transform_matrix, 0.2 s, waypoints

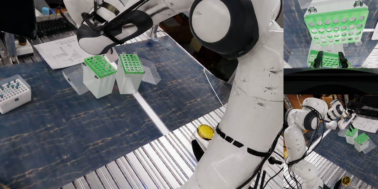R 596 -1 189, 4 -51 -86, 100 1 4, 30. Camera -51 442 774, 49 -53 -69, -55 -80 23
matrix: 0.013 0.999 0.037 0.596 0.861 0.008 -0.509 -0.001 -0.508 0.038 -0.860 0.189; gripper: 0.030

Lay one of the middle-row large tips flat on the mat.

matrix: -0.081 0.995 0.052 0.581 0.848 0.096 -0.521 0.006 -0.524 0.002 -0.852 0.183; gripper: 0.031
